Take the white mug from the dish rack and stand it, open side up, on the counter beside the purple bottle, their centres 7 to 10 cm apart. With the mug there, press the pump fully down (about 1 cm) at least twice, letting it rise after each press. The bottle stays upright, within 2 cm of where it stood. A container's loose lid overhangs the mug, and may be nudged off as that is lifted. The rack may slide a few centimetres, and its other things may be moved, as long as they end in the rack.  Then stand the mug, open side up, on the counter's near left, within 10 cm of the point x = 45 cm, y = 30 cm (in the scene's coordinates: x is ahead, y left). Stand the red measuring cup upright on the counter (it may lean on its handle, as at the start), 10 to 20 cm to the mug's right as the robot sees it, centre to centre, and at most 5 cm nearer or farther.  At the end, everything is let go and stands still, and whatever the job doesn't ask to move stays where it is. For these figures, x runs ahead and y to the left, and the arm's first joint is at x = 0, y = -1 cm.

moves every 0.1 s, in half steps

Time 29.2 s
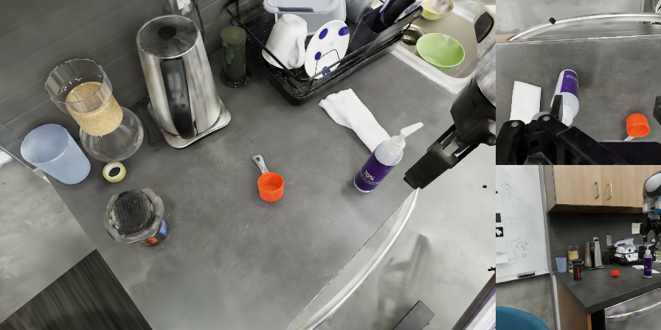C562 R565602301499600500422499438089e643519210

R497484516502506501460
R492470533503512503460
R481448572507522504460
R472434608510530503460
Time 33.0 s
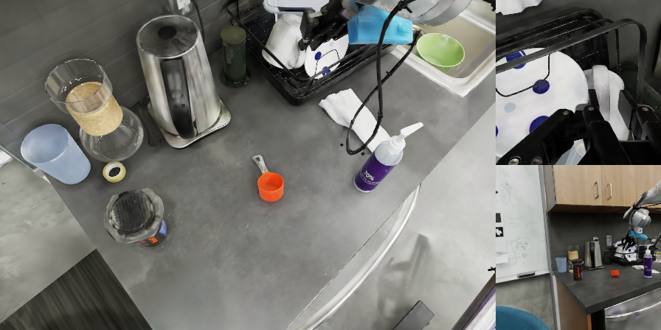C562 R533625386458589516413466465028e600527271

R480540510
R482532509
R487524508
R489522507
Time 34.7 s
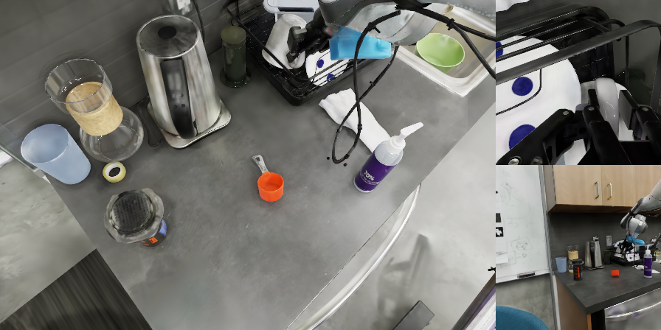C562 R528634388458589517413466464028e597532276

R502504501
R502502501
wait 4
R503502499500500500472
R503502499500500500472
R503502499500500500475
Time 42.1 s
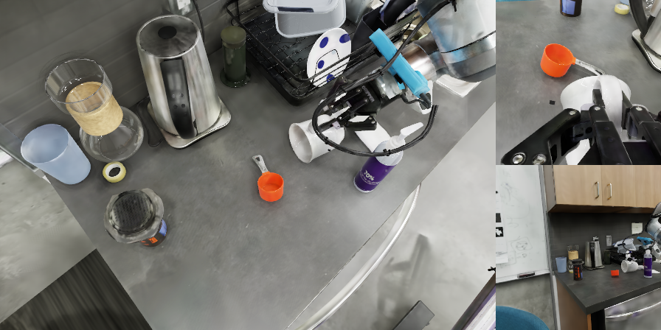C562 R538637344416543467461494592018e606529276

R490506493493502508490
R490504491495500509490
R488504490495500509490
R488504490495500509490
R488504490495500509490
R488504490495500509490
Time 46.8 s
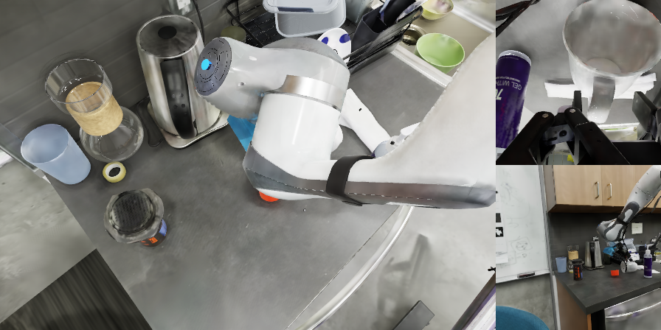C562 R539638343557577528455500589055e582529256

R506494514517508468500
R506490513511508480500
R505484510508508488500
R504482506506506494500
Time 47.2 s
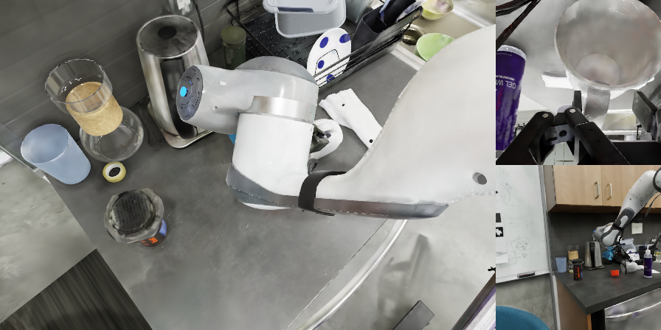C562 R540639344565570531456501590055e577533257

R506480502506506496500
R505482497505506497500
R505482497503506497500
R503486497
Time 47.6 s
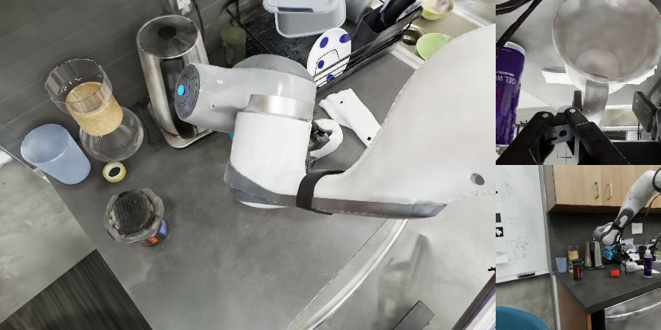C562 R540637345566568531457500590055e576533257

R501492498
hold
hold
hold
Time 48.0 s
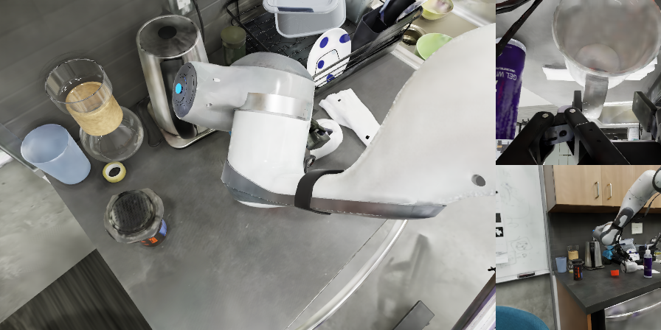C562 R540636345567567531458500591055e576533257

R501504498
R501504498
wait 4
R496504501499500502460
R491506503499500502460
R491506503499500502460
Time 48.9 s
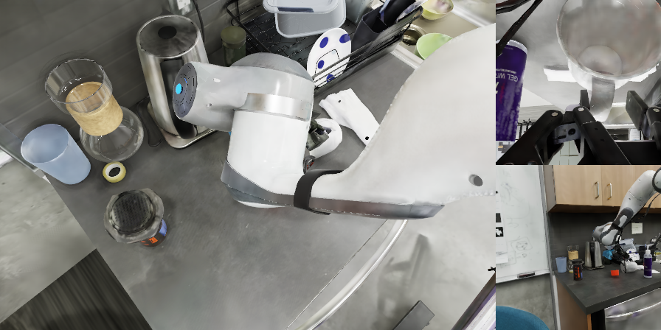C562 R540637344567568531459500591038e576534257

R492506504500500500460
R494506504500500500466
R497504503500500500476
R497504503500500500481
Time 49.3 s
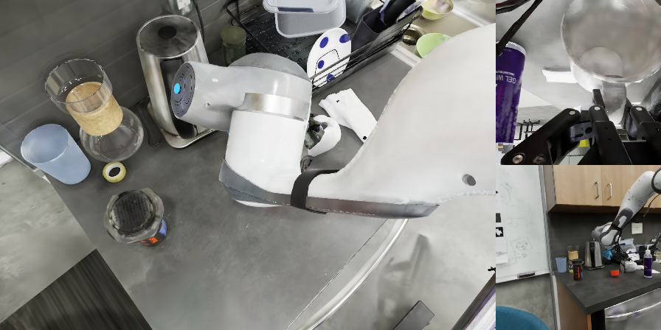C562 R539637345567568531459500591019e575534257

R497504501500500500482
R499504502500500500482
R499504502
R497488501496496505490
R498472499491494510490
R502466501476488524490
R506460500463480536490
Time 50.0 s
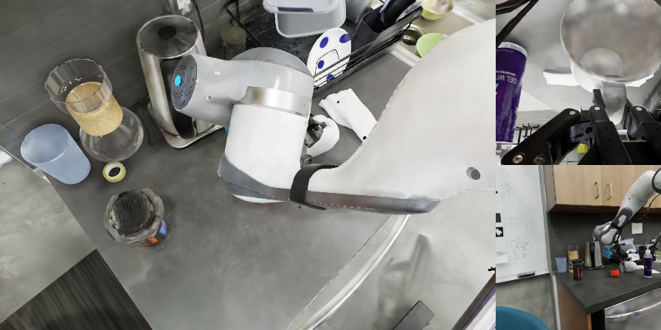C562 R538637345564572527457503590018e577533258

R516460501450474551490
R530460497441470559490
R539458489438466564490
R540458481439464565490
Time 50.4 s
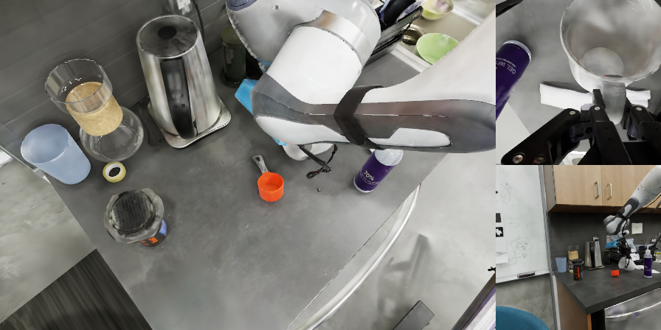C562 R541635347539592507446516582018e588527260

R538460474441464567490
R536464467443464566490
R531482468446464569490
R532498466448462570490
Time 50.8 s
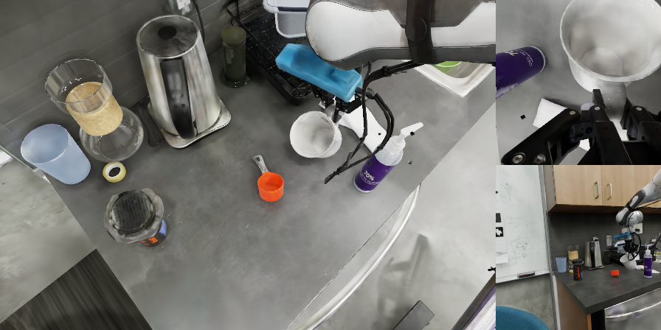C562 R545633345506598480428518567018e598524263

R532518466449464568490
R529530467451464566490
R521536475457468556490
R514538483464472547490
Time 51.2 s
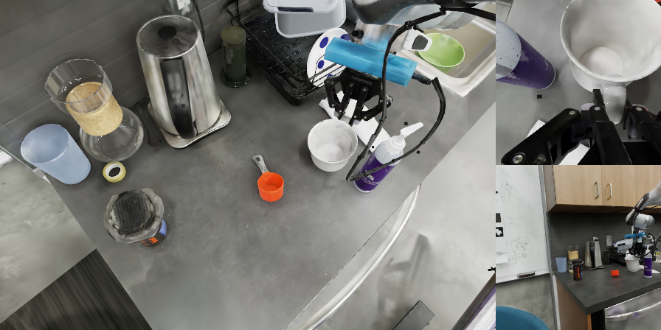C562 R551639341481587455415508552018e601527270

R505530491474478536490
R499524496481484527490
R499514497488488517490
R499506496494492511490
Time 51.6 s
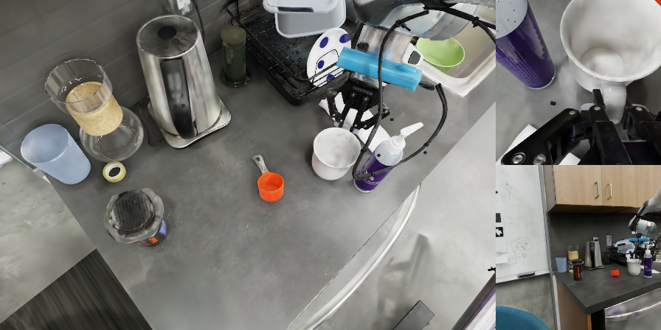C562 R551647340474580446411502545018e600532277

R501500496498494506490
R502498494
R504500493
R504504493
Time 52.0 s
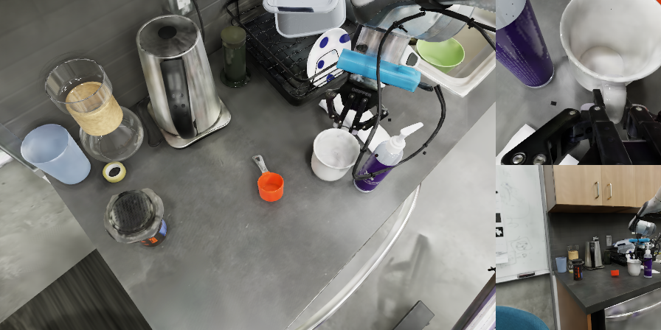C562 R551647340474579445410501544018e599533278

R506506494
R506506494
R506506494
R506506494
R506506494
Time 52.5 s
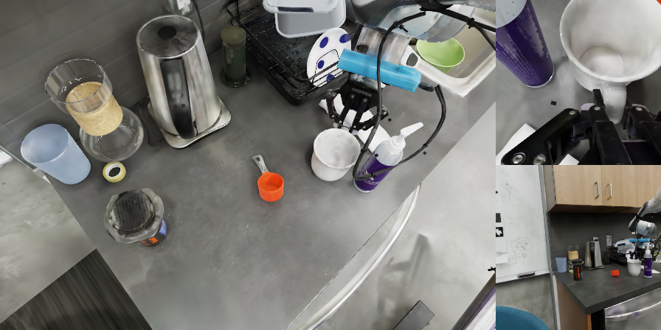C562 R551647340473579445410500544018e599533278

R506506494
R504506493
R504506493
R504506493
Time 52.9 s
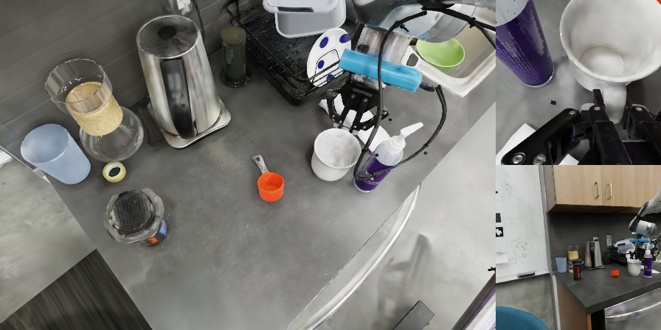C562 R551647340473579445410500544018e600533279

R504504493
R504504493
R504504493
R504504493
R504504493
R504504493
R504504493499500497522
R504504495499500497521
R506504496499500497522
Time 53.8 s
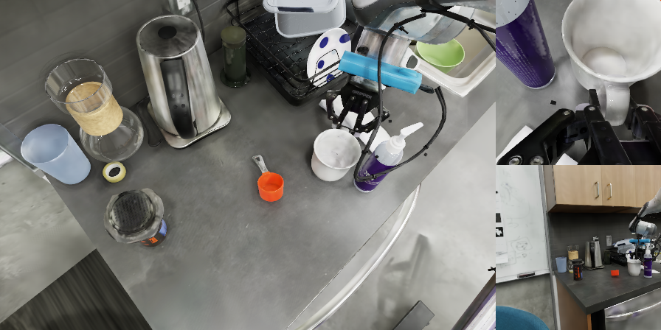C562 R551648339473578444410501544031e600533279

R504498501501500498513
R502490507503500499505
R501486509
R507466523
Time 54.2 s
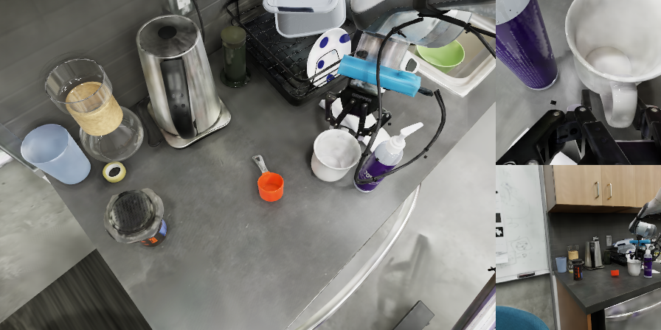C562 R552649339474578443410501543040e600533279

R512448535506500500500
R519420538511500497500
R524400531514500496500
R523376505523498493500
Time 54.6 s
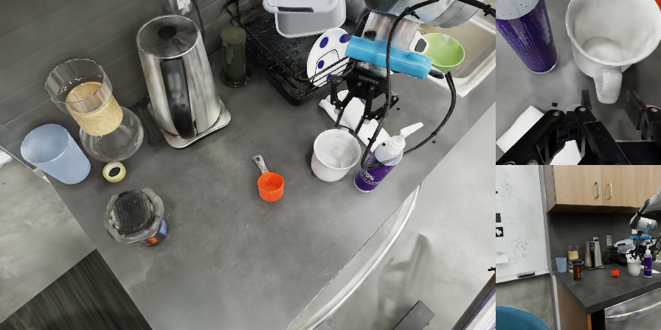C562 R554641345475583449409498542040e602530276

R519360481531498489500
R516346457538496485460
R513342441543496484460
R518350432541496484463
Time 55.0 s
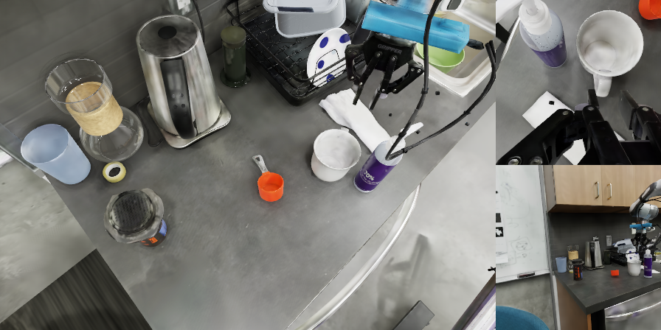C562 R556618344484592465407498537023e609521261

R524358430539496483472
R531390422536498484481
R535418417536498486491
R537454403535498488500
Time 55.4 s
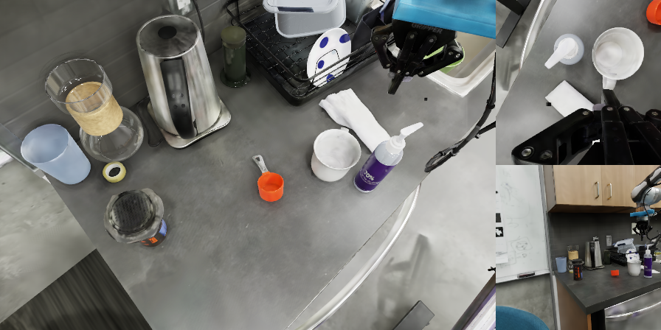C562 R560600335494598483405500532000e620515242

R540476393535498488500
R534504408530500491500
R526522424525500495500
R518526451515502499500
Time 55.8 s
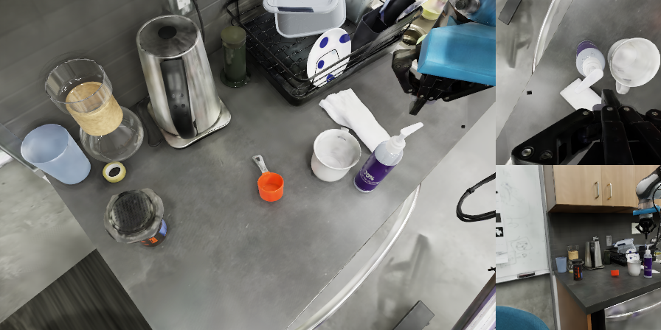C562 R564598323500600498405501530000e630514226

R511522472508502501500
R506512487
R502506494
R499502497
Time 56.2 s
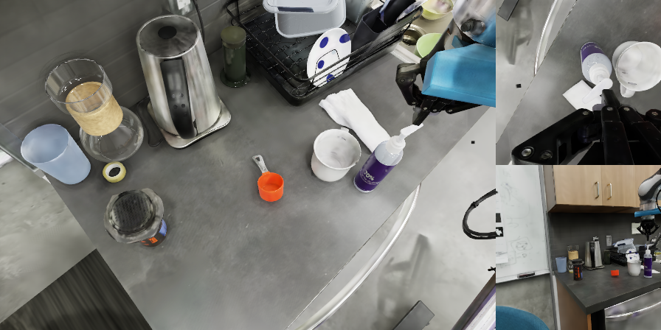C562 R566600321500600500404500529000e632514223

R499502497
R499502496
R499500496
hold
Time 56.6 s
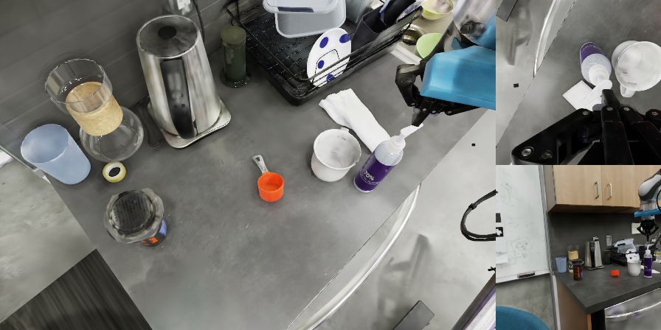C562 R565600321500600500405500531000e632515223

hold
hold
hold
hold
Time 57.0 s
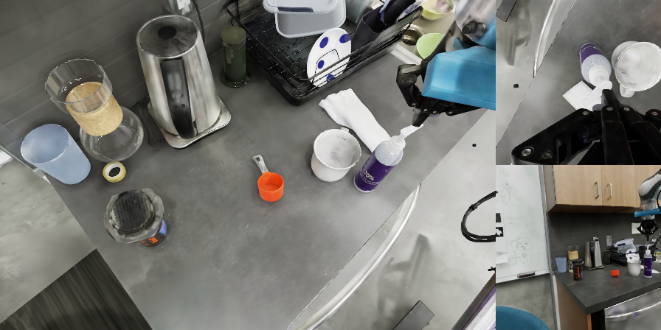C562 R565600321499600500405499531000e633515222

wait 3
R498512499
R498524499
R498530499
R498532499
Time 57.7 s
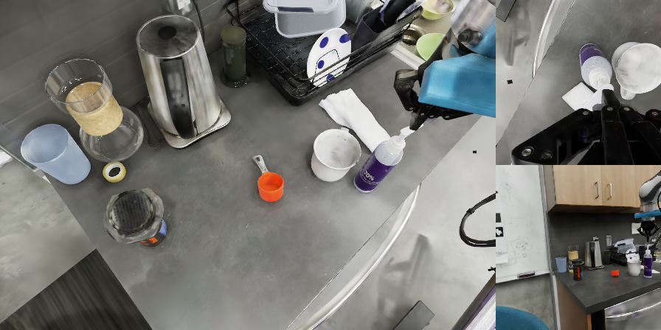C562 R565603320499600501405499531000e633515222

R497530501
R497528503
R497528503
R498530506
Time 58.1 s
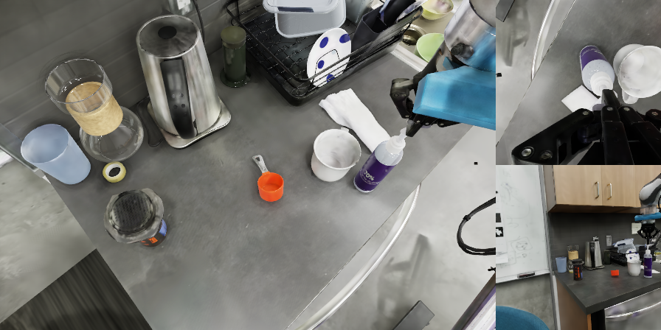C562 R565606320499600501405499531000e633515222

R498530506
R498532506
R499532502
R501530503
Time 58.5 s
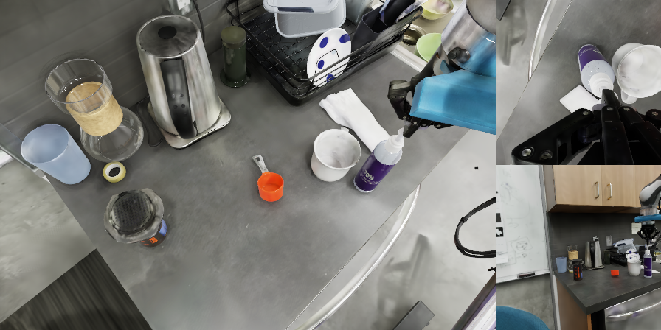C562 R565608320498600502405498530000e633515223

R501526503
R501524503
R501524503
R501524503
R501522503
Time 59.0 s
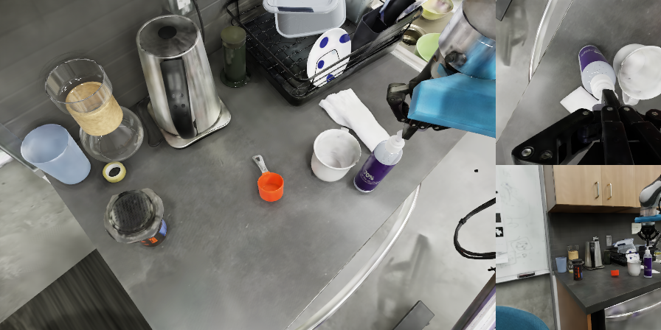C562 R565609320499600501405498531000e632514223

R499516502
R499508502
R502508501
R502508501
R502508501
R502508501
R502508501
R502508501
R502508501
R502508501
R502508501
R502488501
R502468501
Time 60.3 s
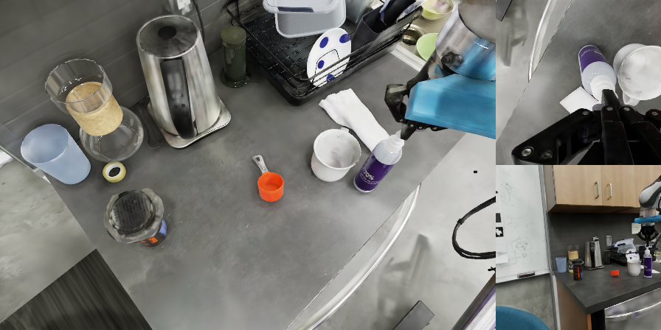C562 R565610321499600501405498531000e632514224

R502450501
R503434499
R503436497
R504442493
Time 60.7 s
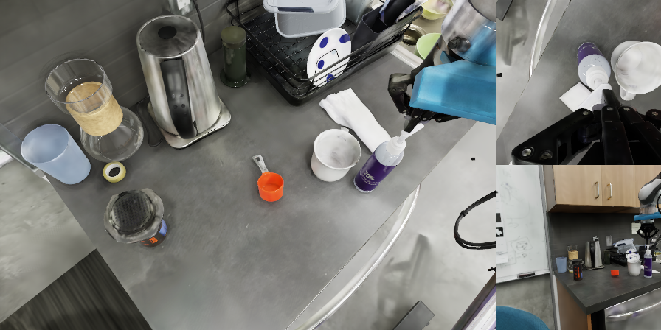C562 R565605321499600501405499531000e632514224

R504456493
R502464492
R502480492
R502492492
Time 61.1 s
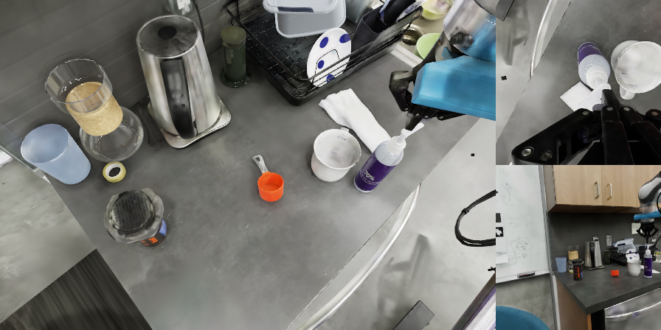C562 R565604321499600501405499531000e632514224

R502502492
R502512492
R501514496
R498516499
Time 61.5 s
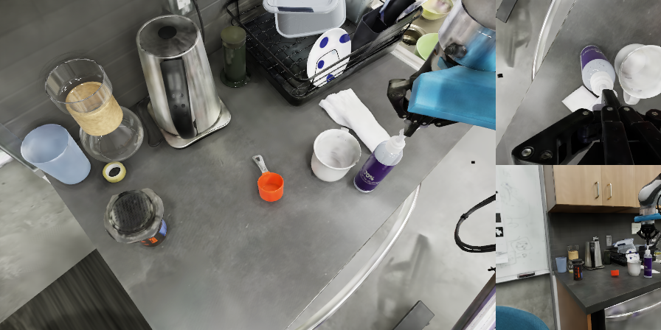C562 R565607321500600500405500531000e632514224

R498518499
R501526498
R501520498
R501514498
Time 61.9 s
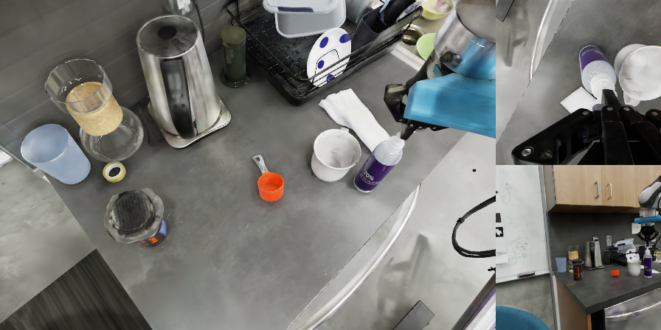C562 R565610321499600501405499531000e632514224

R501506498
R501508496
R501508496
R501508496
R501508496
R501508496
R503508497
R501508496
R501508496
R501508496
R503508497
R501488496
R501468496
R503446497
R503426497
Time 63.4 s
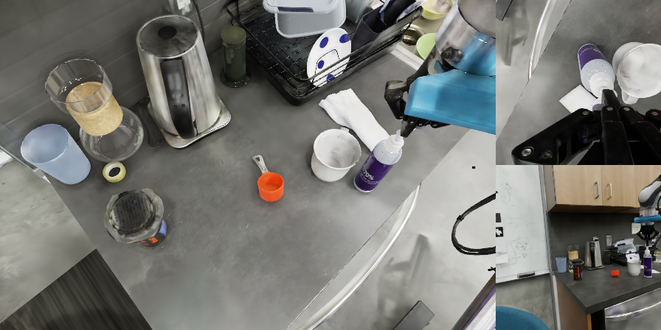C562 R565608321499600501405499531000e632514224

R504434495
R504448493
R503462490
R503468490
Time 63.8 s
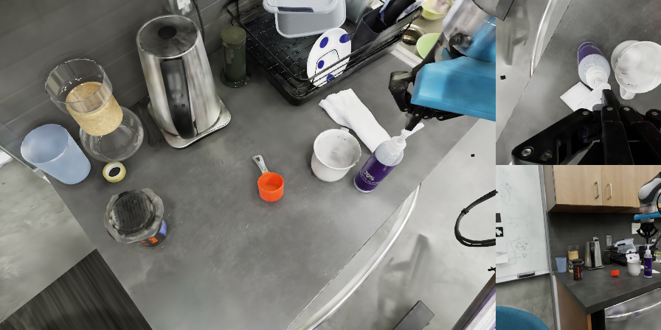C562 R565604321499600501405499531000e632514224

R503468490
R502470492
R500478494
R499488496
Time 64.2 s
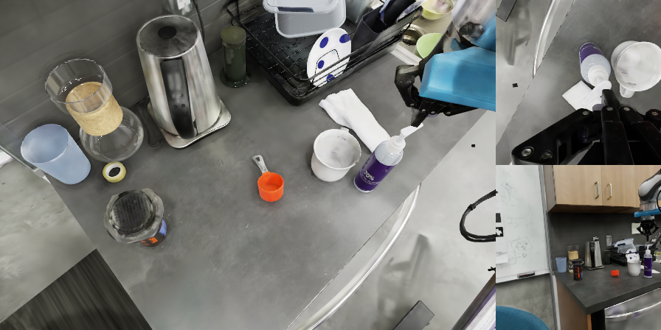C562 R565600321500600500405499531000e633515223

hold
hold
R500506500
R500506500
R500506500
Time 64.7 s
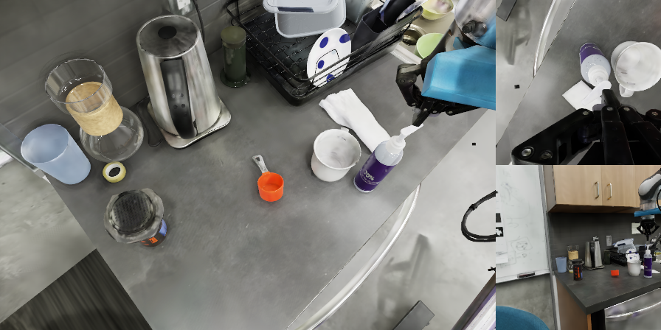C562 R565600320500600501405499531000e633515222

R500506500
R498506499
R498504499
R498504499
hold
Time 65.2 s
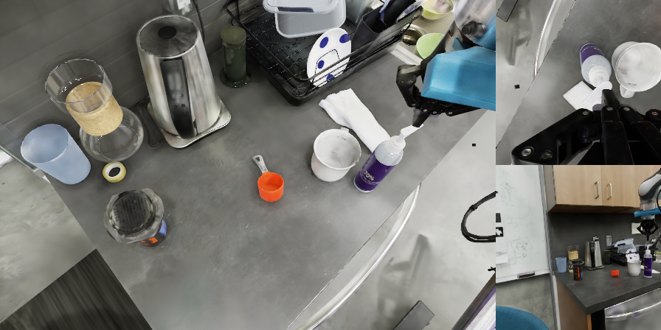C562 R565600320500600500405500531000e633515222

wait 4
R478492503501492498500
R458486506501482496500
R428484508501466492540
R406486512500454487540
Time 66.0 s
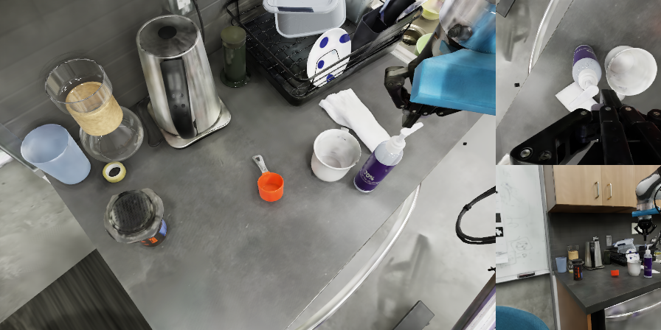C562 R559599320501600501403500523007e630514224

R403512515499448485537
R410540519499444485529
R416580526499438485520
R414608531502430486511
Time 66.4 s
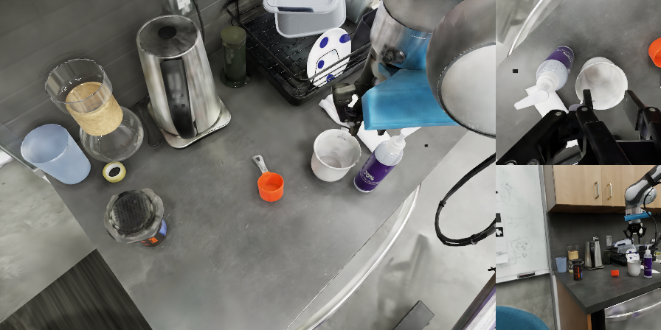C562 R546606319506600501400506496039e622514233

R420618533502428486500
R426618529504430487500
R447600527504444489500
R467580525504458493500
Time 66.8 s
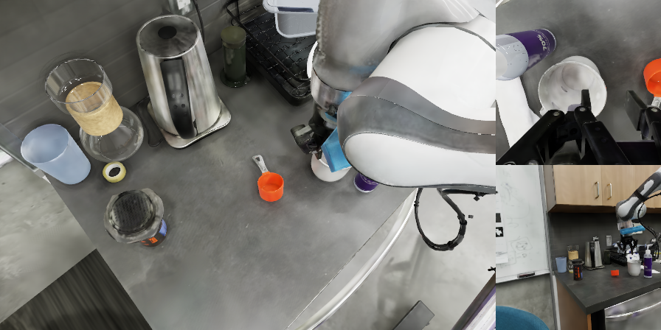C562 R537625321511599503406511467040e612515242

R482544524504474495500
R491516520505484497500
R495496517504488499500
R493488517506490500500
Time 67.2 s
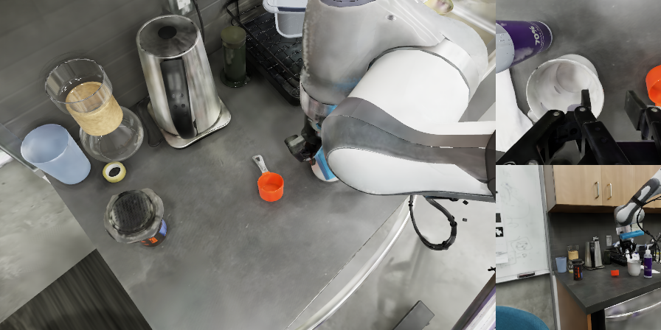C562 R535630322512599503408512462040e608516245

R495488515506490500500
R495490515506492500500
R496492511504494499500
R498494506
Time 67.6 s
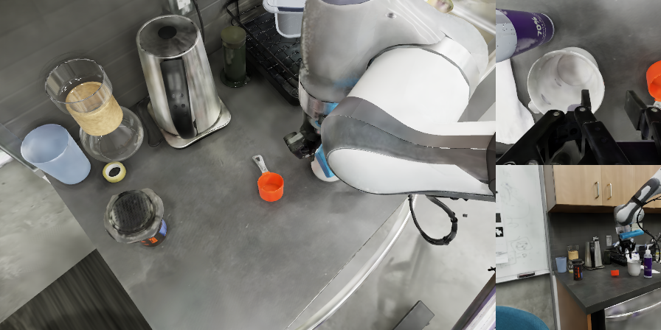C562 R535629323512599505409513460040e608516245

R499496504
hold
hold
hold
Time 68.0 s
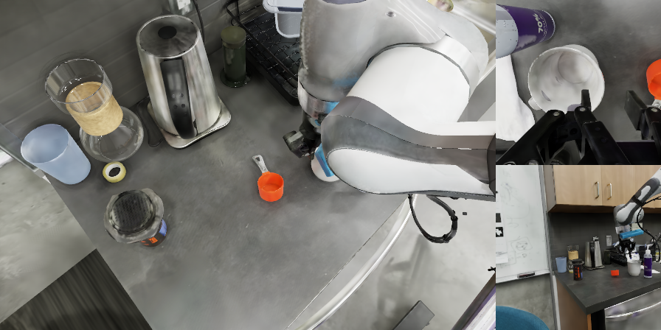C562 R535629324512599506410513459040e608516246

hold
R506526502
R509550505
R513574506
R513588504
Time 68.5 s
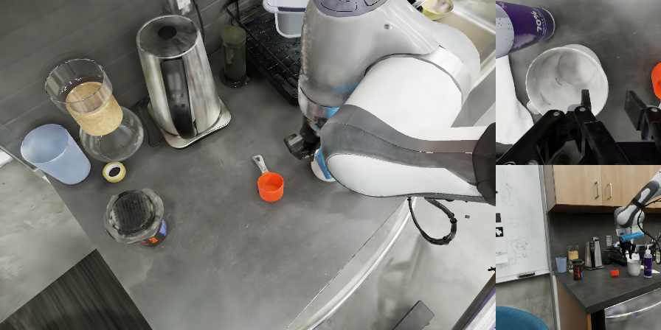C562 R535634325512599506410513459040e607517247

R512580502
R511566499
R509540499
R506522500
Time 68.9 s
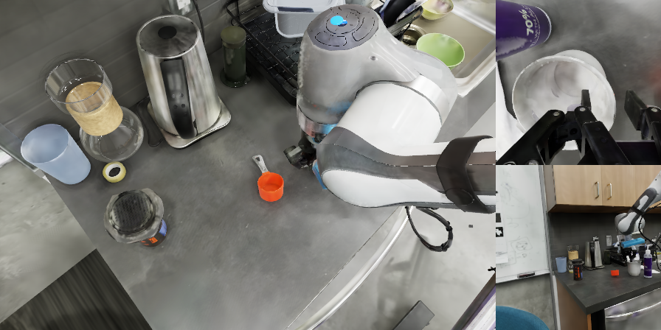C562 R536643325512599505410514458040e604518250

R504510499
R504506499
R505506497500502500460
R505506497500502500460
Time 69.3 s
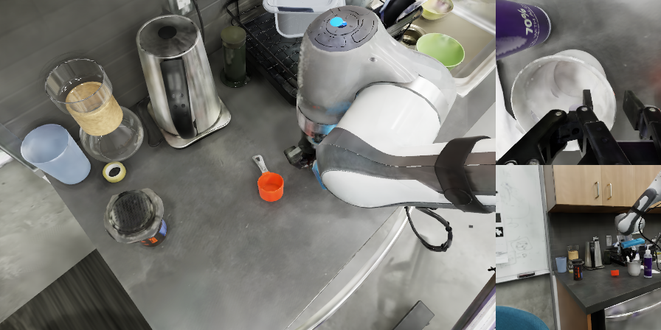C562 R536643325512599505410513458028e604518251

R505506497500502500463
R505506497500502500472
R503504499500502500481
R501502498500502500490
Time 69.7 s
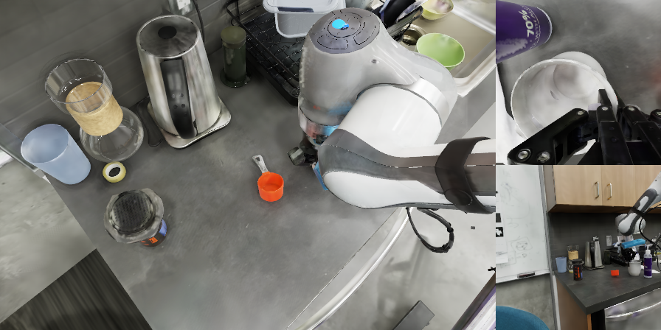C562 R537644325512599505410513458007e604518251

R495482496500500500493
R491464495501500498493
R481450473498498493493
R475436452495496488493
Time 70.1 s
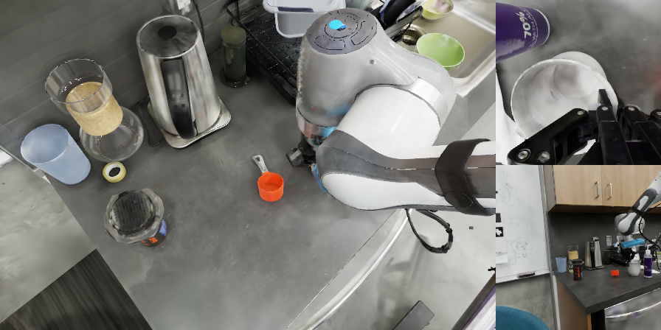C562 R536643323513599505411514458007e604518250

R464426415490494478493
R455424385488492471493
R440430361486490472493
R430440352486486477493
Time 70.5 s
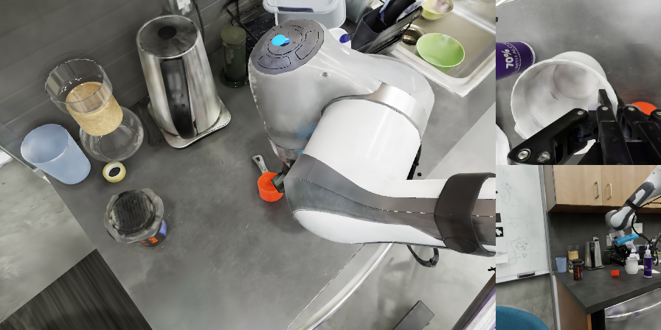C562 R529636307525597500415522452007e602518247

R414456357488480490493
R400470365489476503493
R383482379494470513493
R372490390498466518493
